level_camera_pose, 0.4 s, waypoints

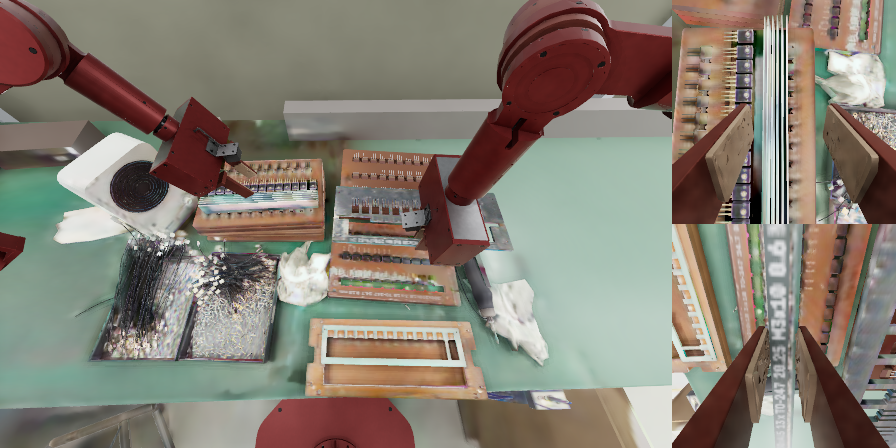R 160 378 175, 0 100 -1, 6 1 100, 14. L -176 357 293, 50 87 3, 6 0 -100, 42. Base. Head 0 61. Camera 547, 0 87 48, 100 0 0
R540595294500600499506501600014 L456589323550587503506500400042 B500500500 E500500

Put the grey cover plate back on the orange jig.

R530612265505600502506497600000
